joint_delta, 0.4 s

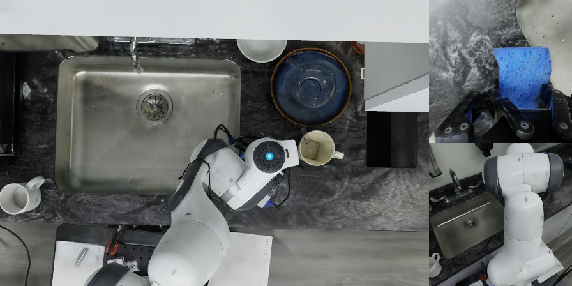R joints -12 15 -18 -134 9 149 -7, 444 -262 158, 0 0 -100, 51 86 0, 60. Camera 415 -148 1509, 4 0 -100, 11 -99 0

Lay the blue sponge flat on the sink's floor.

R518440493490459453543461
